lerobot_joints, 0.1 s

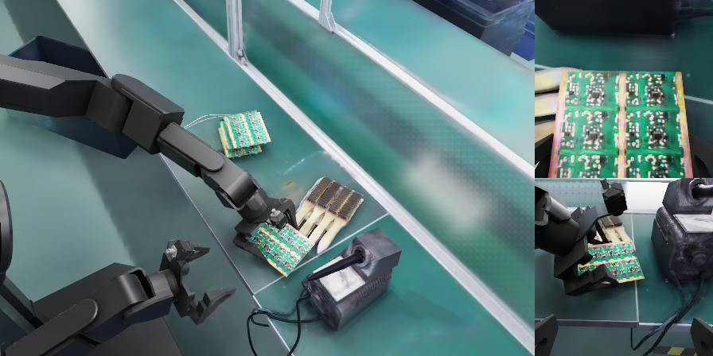R joints 28 7 -7 -130 -9 1 34, 300 -246 127, 93 0 -36, 0 -100 1, 99. L joints 54 5 -85 60 44 -7 -38, 467 -211 36, 30 -58 -76, -95 -26 -18, 97. Camera 164 -636 863, 35 55 -76, 85 -53 0
{"right_j1.pos": 28.0, "right_j2.pos": 7.0, "right_j3.pos": -7.0, "right_j4.pos": -129.9, "right_j5.pos": -9.4, "right_j6.pos": 1.0, "right_j7.pos": 33.5, "right_grip.pos": 99, "left_j1.pos": 54.5, "left_j2.pos": 4.5, "left_j3.pos": -85.0, "left_j4.pos": 59.7, "left_j5.pos": 43.6, "left_j6.pos": -6.6, "left_j7.pos": -38.0, "left_grip.pos": 97}

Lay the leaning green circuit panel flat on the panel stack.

{"right_j1.pos": 28.0, "right_j2.pos": 7.0, "right_j3.pos": -7.0, "right_j4.pos": -129.9, "right_j5.pos": -9.4, "right_j6.pos": 1.0, "right_j7.pos": 33.5, "right_grip.pos": 99, "left_j1.pos": 59.2, "left_j2.pos": -0.7, "left_j3.pos": -82.9, "left_j4.pos": 63.8, "left_j5.pos": 46.2, "left_j6.pos": -11.8, "left_j7.pos": -38.8, "left_grip.pos": 80}
